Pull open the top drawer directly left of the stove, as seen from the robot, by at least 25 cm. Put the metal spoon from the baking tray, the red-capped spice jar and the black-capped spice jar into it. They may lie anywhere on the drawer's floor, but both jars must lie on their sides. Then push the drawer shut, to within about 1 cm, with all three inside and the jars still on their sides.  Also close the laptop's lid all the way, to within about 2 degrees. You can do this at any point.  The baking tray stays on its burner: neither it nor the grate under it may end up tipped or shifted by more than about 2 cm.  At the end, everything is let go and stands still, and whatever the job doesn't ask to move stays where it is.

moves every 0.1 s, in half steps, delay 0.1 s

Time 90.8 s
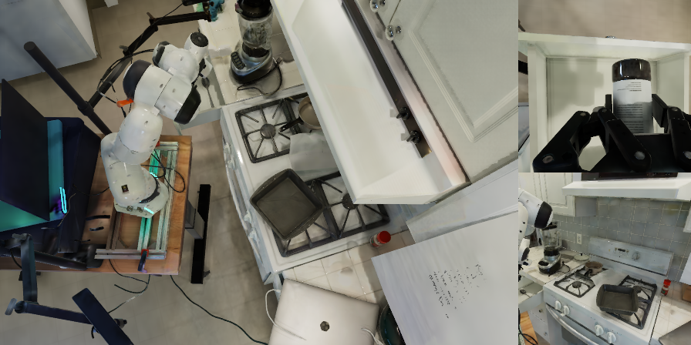C571 R409853483463592512471476593045e429720383

R475492535
R474492531504498504490
R478494521503500506490
R487496512
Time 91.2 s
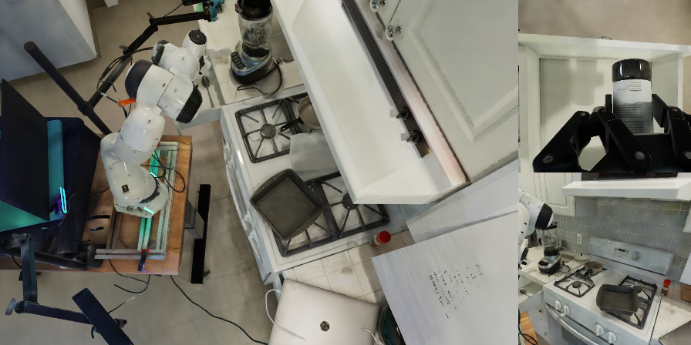C571 R407853486463592513470475592045e430722384

R496496504
hold
R503496494
R504498493
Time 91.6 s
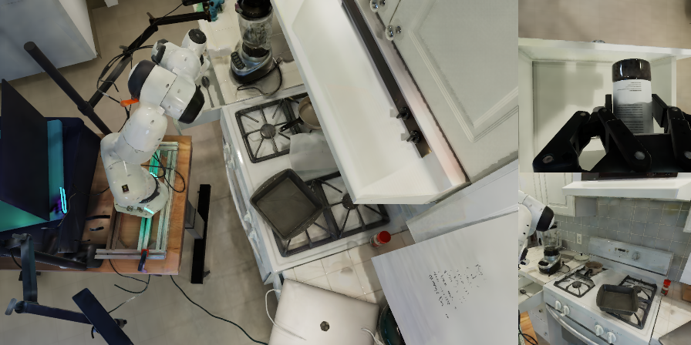C571 R405853488461591513471474592045e431723384

R502498493
R500500492
R497500491
R497502491
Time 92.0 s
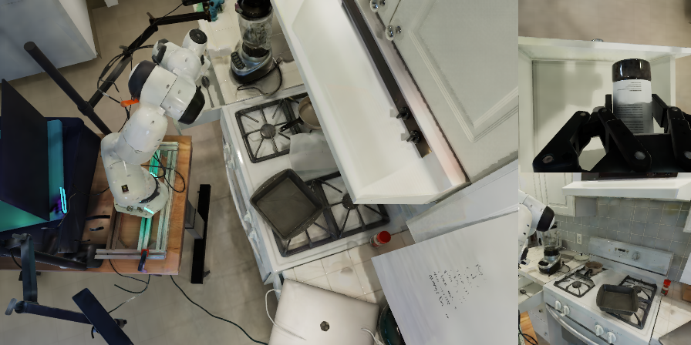C571 R406852488461591514471474592045e432723384

R499502493
R500500494
R502498496
hold
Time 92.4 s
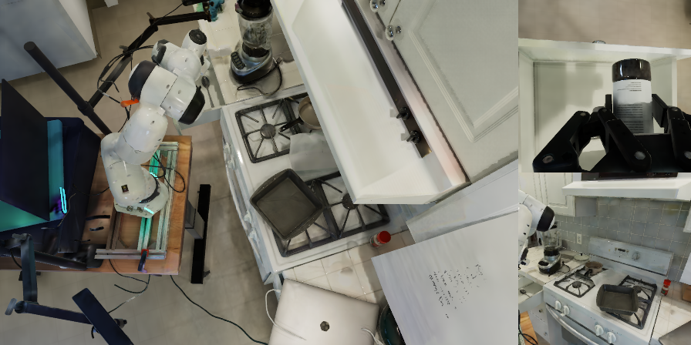C571 R406852487461591513471474592045e432723384

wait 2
R497524506499498501490
R493550513498498504490
R488578520497496506490
R484598532497498508490
R484600541498498510490
R483604549500500511490
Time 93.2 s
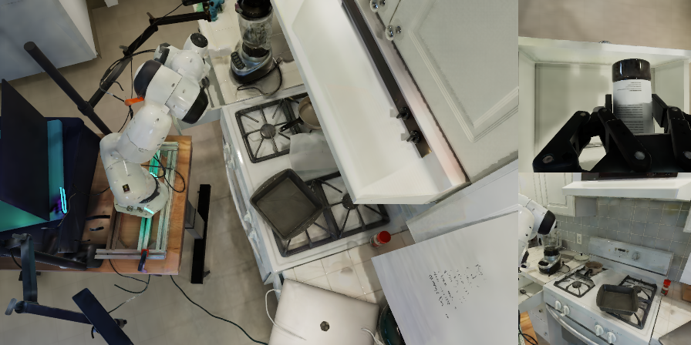C571 R404860486459591510470476592045e434728388

R485608551501500510490
R489604549501498510490
R489608549503498509490
R490608548503498506490
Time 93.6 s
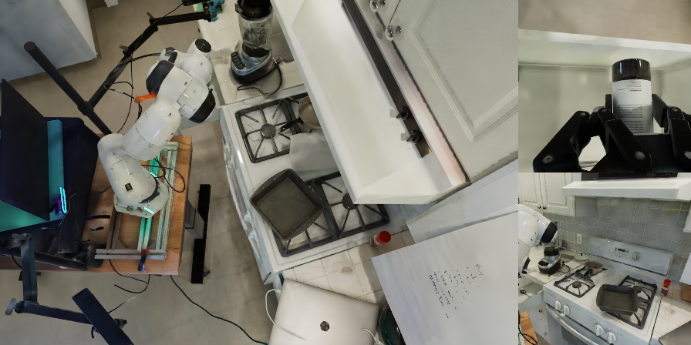C571 R402872490454589508471476593045e438739395

R492602544e499588559
R495580535
R496572531
R497564528
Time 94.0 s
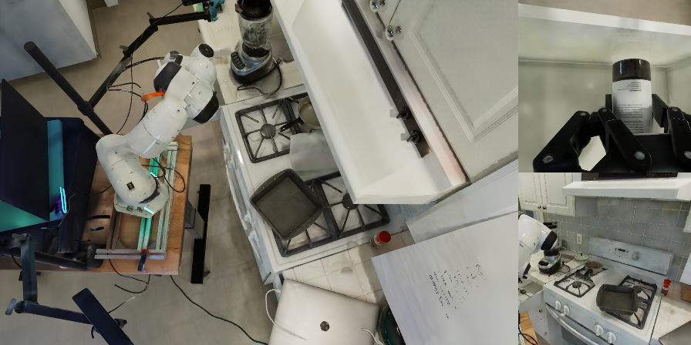C571 R400883494452587508471476593045e439749400

R499560525
R501552521
R501550518
R500548517
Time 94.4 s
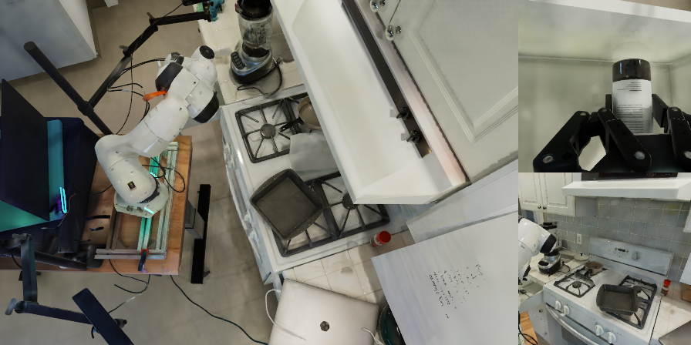C571 R400887496452587508472475593045e439753403

R501548516
R500548514
R500548514
R498548516
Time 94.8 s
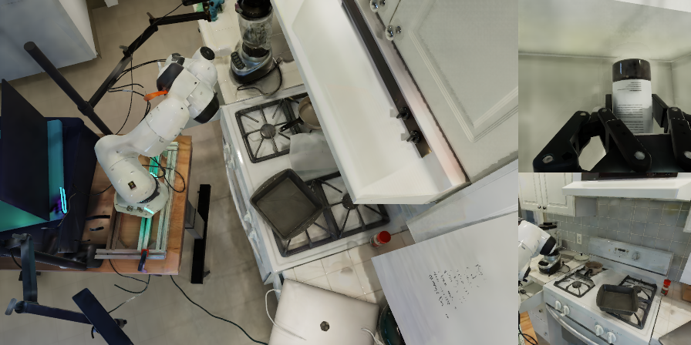C571 R400890497451587508472475593045e439755404

R500544514
R500540511
R501534510
R501532507
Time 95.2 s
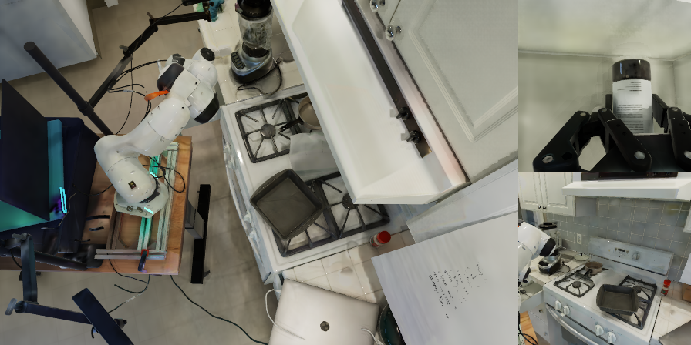C571 R399892497451587509472475593045e439757405

R501530507
R501530507
R498528507
R497520506
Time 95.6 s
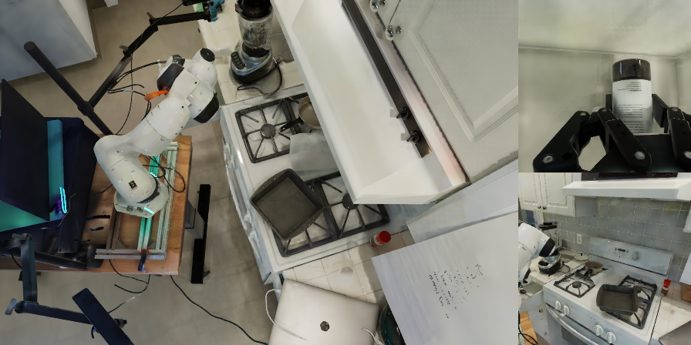C571 R400894498452587509471475592045e438758406

R498510504
hold
hold
R503498497
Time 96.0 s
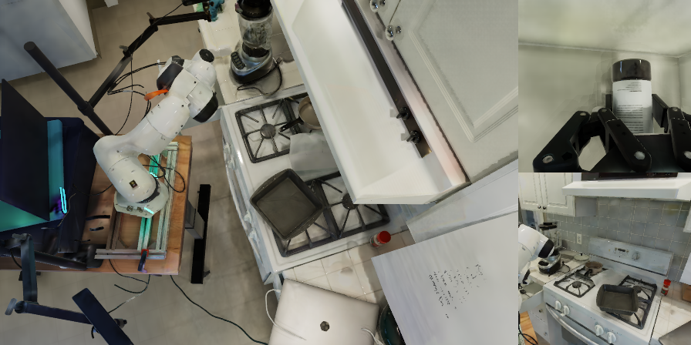C571 R399896499453588509470474592045e438760407

R502498496
R502498496
R502498496
R502498496
R502498496
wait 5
R497498497
R497498497
R497498497
R497498497
R497498497
R497498497
R497498497
R497498497
hold
hold
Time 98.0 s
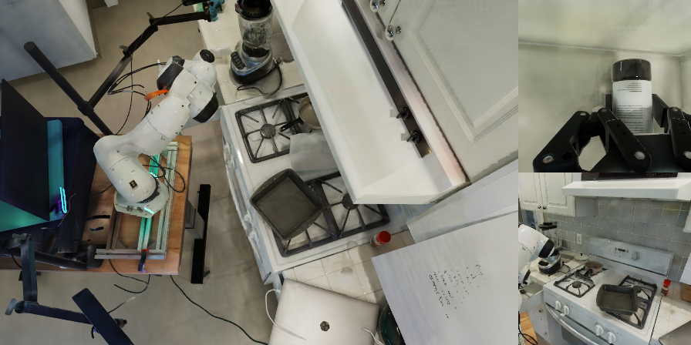C571 R400896498453588509470474592045e438760407

R501498501500500500518
R503498506500500500518
R504496507500500500518
R503496506500500500512
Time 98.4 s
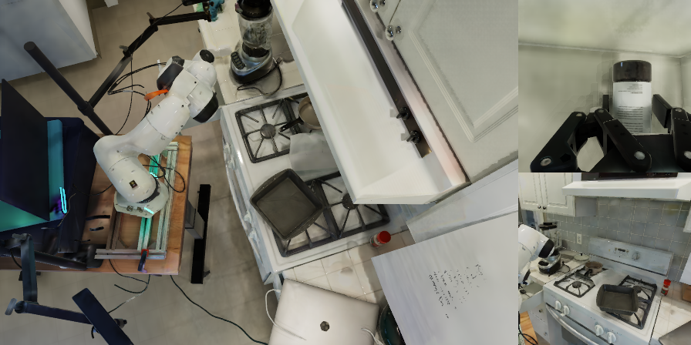C571 R399896498453588509470475592056e438759407

R503498506
R501498504
R501500504
hold
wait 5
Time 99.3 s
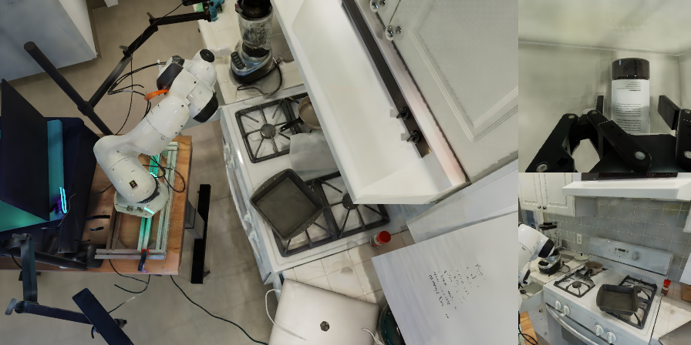C571 R400896499453588509470474592063e438759407

hold
hold
hold
hold
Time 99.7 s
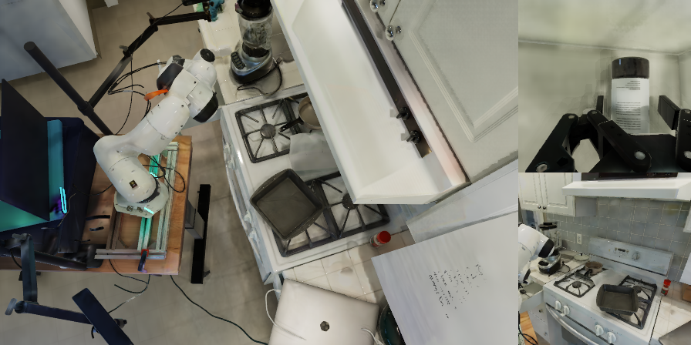C571 R400896499453588509470475592063e438759407

R496502501
R497502503
R497502503
R497502503
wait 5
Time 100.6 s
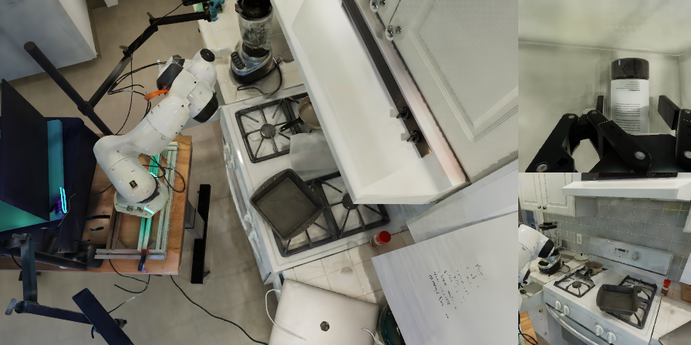C571 R400896499452588509470475592063e438759407

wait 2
R503470492
R505442485
R511404468500500497500
R518376447497500494500
R524358427495502491500
R528354410492502488500
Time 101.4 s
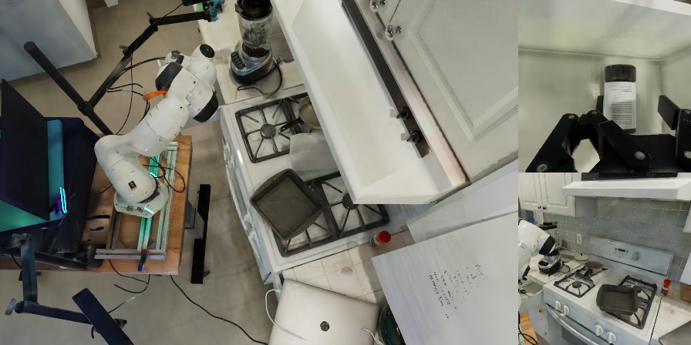C571 R400885500452587511471472591063e438752403

R533360399489502486500
R541368392489504483500
R555380387489506483500
R568392386488506481500
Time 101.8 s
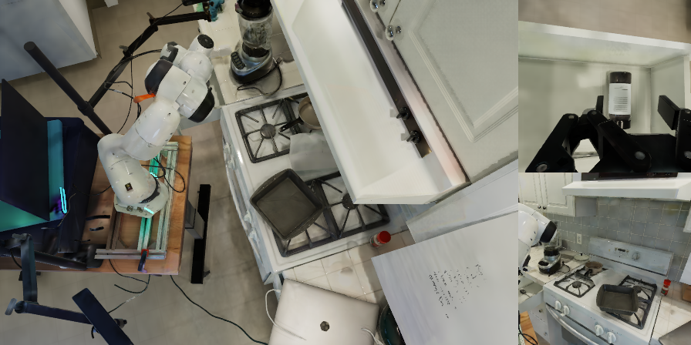C571 R405865492454589509469474591063e436735393

R576416389489506483500e440388414
R579434397490504484500e441406427
R573450408492502486500
R574460415492502486500
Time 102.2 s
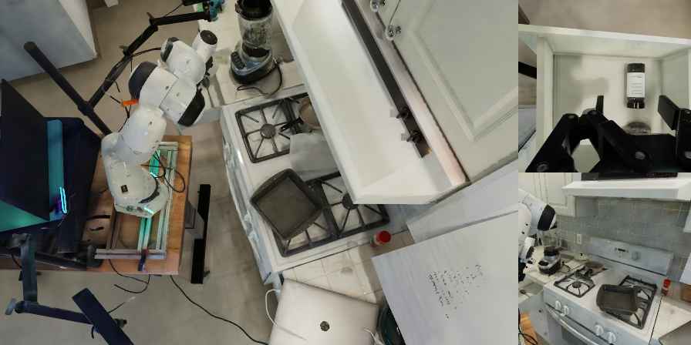C571 R415852481459591507470479593063e431721382

R578466420493502487500
R577470424495502489500
R580470424495502489500
R580470424495502489500
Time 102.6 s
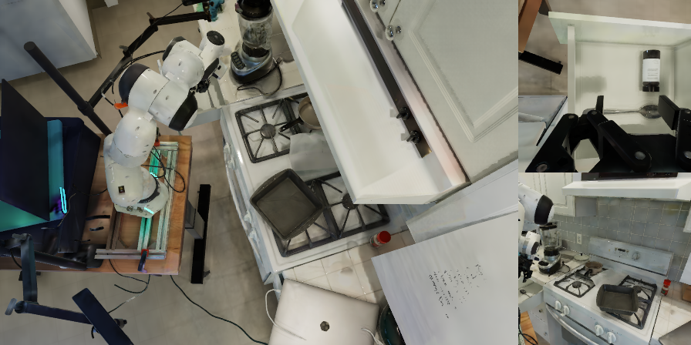C571 R426847473463593506469482593063e428716375

R577472427495502489500
R577470427495500489500
R578470425495500489500
R575470428493502490500
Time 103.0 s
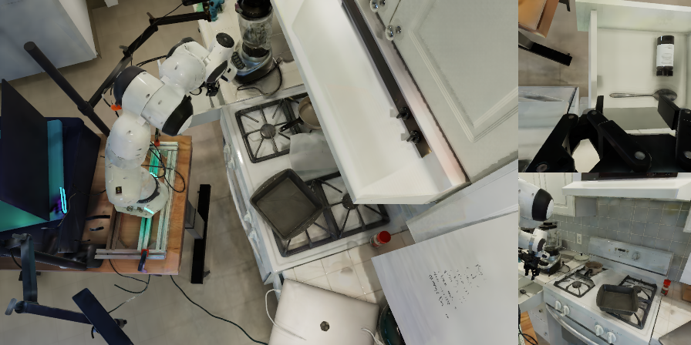C571 R438843465466594505469484594063e426712371

R578470428493502490500
R579470430495502489500
R579470432495502489500
R584470431495502489500
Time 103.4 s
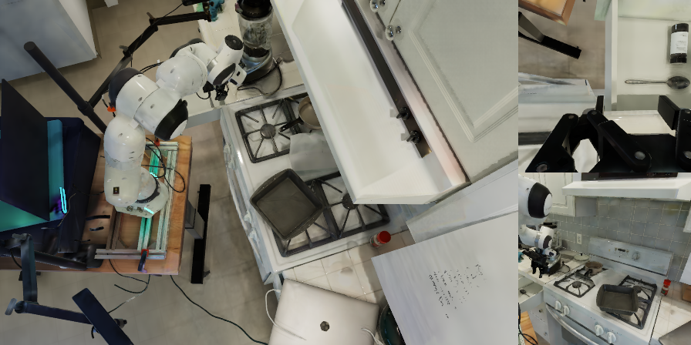C571 R449839458469595504469486594063e424710367

R585470430492502488500
R585470430492502488500
R586470428492502488500
R588472427493500487500
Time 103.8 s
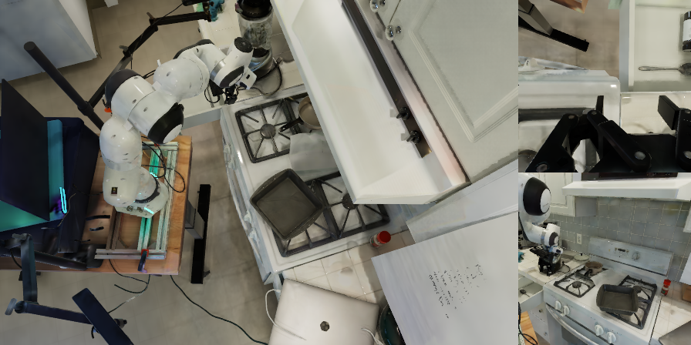C571 R460835451472596503469488594063e422708364

R587474426493500487500
R587476423492500488500
R587476420490500487500
R584476423490500487500e483490491
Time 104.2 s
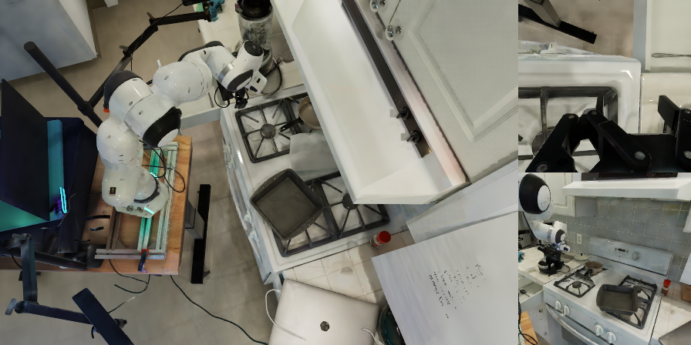C571 R471832443475597502469490595063e421707362

R584476420490500487500
R582476418490500487500
R580476421490500487500
R580476418492500488500
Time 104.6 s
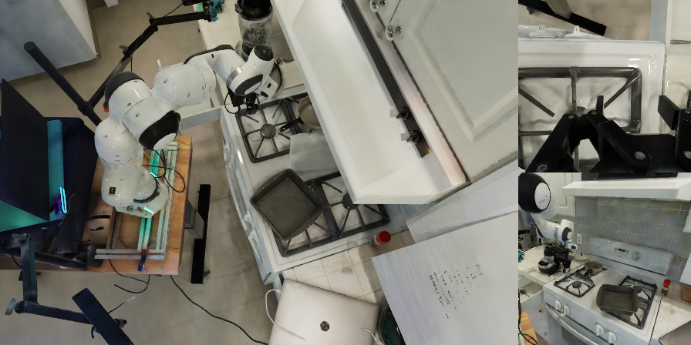C571 R483829434479598500469493595063e421707360

R580476416492500488500
R578478414492500488500
R577480413492502488500
R576480411492502488500
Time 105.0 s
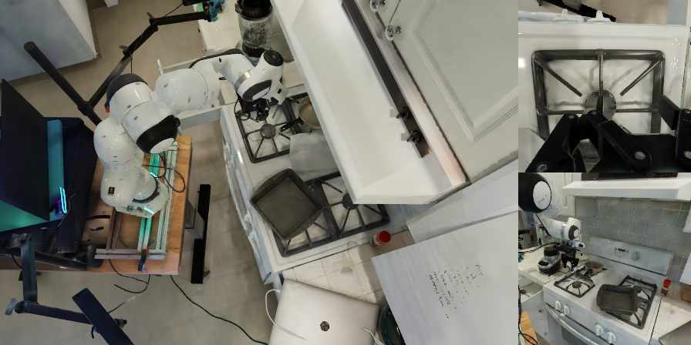C571 R494826425482598499469495595063e421707358

R571480413492502488500
R573480411493502490500
R571482410495502489500
R570482411496502490500
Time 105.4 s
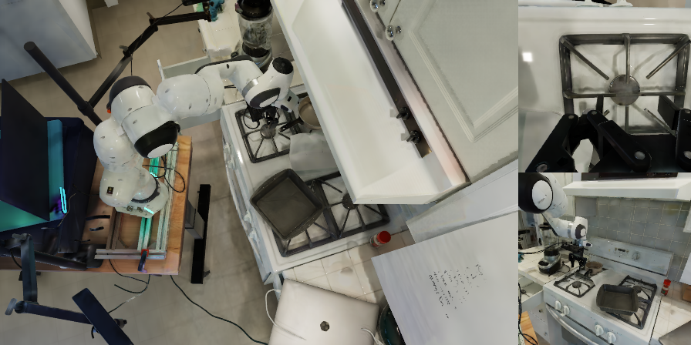C571 R504824416486599499470497595063e422707356

R570484408496502490500
R570484408496502490500
R568488412496502490500
R570490411496502490500
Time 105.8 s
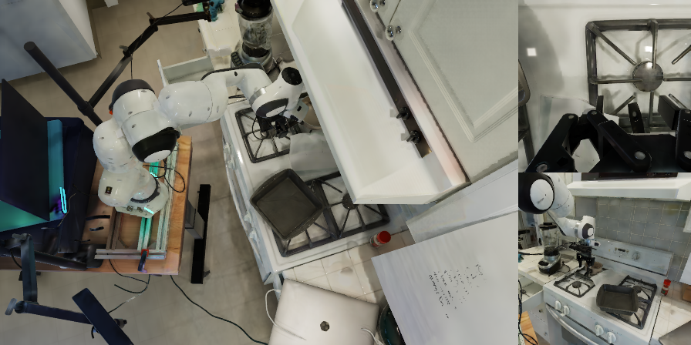C571 R513822405489599500471497596063e423707353

R570492411497502489500
R568494412497502489500
R570498411497502489500
R573498411497502489500
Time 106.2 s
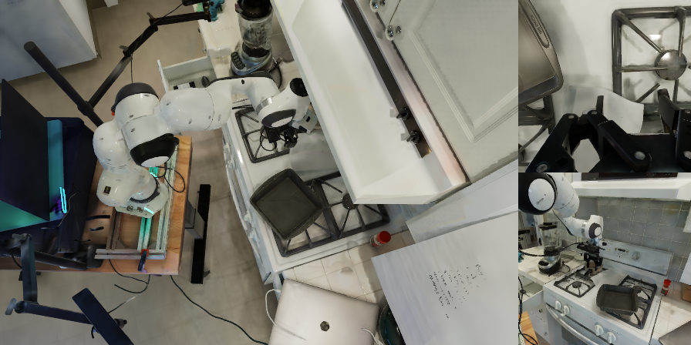C571 R521819393492600500472498596063e424708351

R573500414499502487500
R574502413499504487500
R574502410499504487500
R573504411499502487500
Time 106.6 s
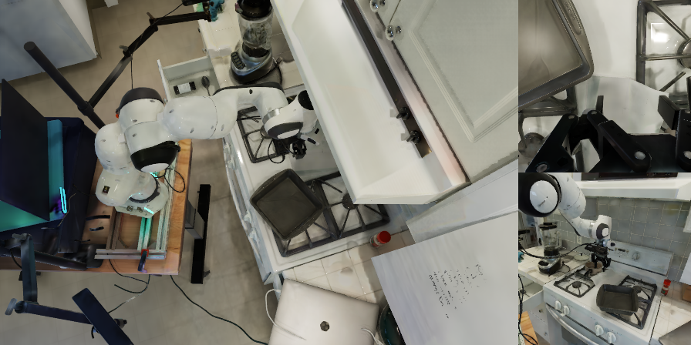C571 R529818382495600500474498597063e426709348

R573504411499502487500
R573504408499502487500
R570504411499502487500
R570504408499502487500e522516482
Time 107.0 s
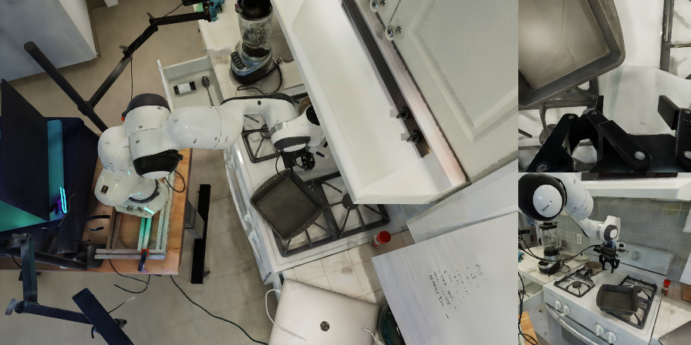C571 R537818370498600501475498597063e429711344

R571504407499502487500e524518482
R570504411499502487500
R571504415500504486500
R574504418500504486500
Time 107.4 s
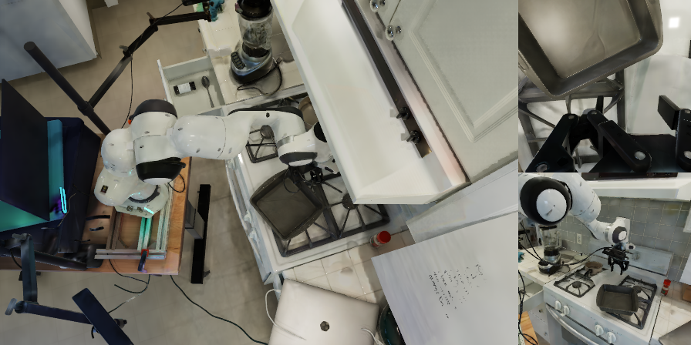C571 R545818357501600501476499597063e432713341

R573504420502504487500
R575504417502504482500
R578504414503504477500
R577504415502504476500
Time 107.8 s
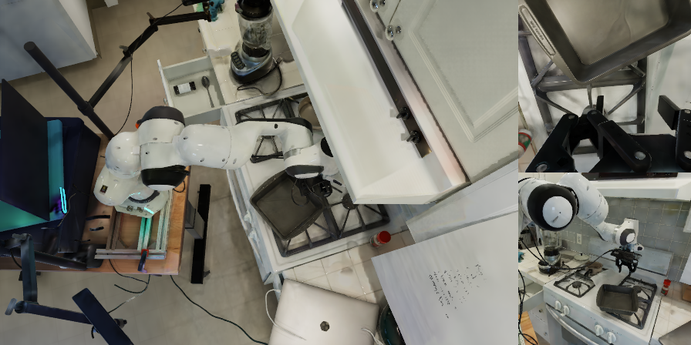C571 R554818347507600502478499597063e435716338

R577506415503506472500
R580506418504506469500
R578506423505506468500
R575508420505506468500
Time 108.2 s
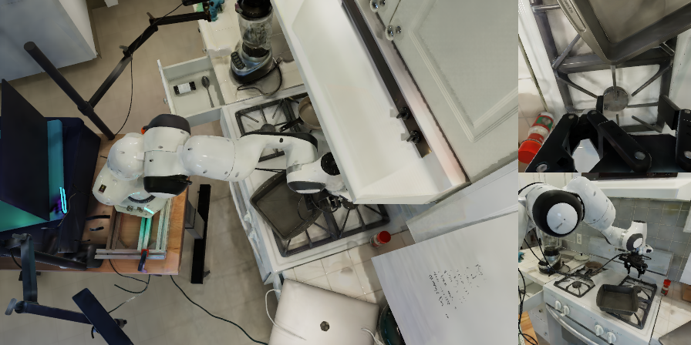C571 R564819336519598504480500598063e437719334

R574510415504508466500
R568510415502508468500
R564512411502508465500
R560512409504508463500
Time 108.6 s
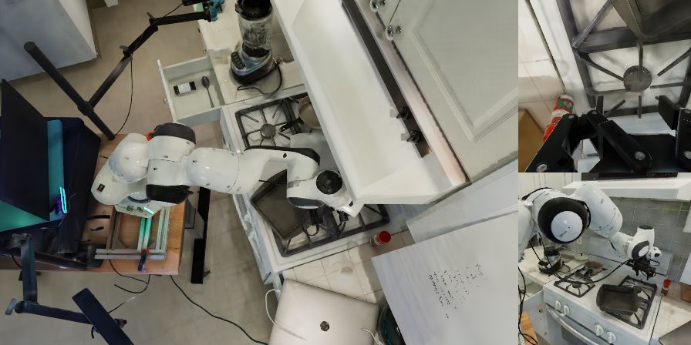C571 R573820325533594505484500599063e439722329

R551510415504506463500
R544512416504506463505
R537510423504506466505
R530508433504506469500
